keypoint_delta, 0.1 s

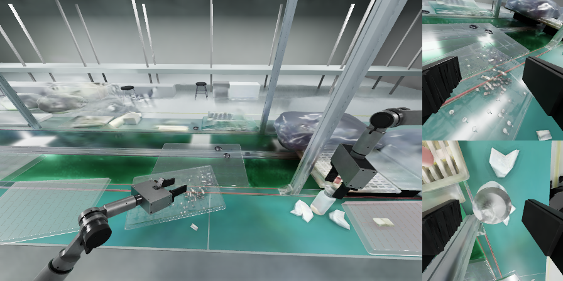R 492 475 368, 1 100 0, -28 0 -96, 72. L -144 514 404, 63 39 67, 77 -18 -61, 72. Base. Camera 639, 0 57 82, 100 0 0

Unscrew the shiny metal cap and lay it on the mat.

R500506501 L500500500496501503503499497 B500500500
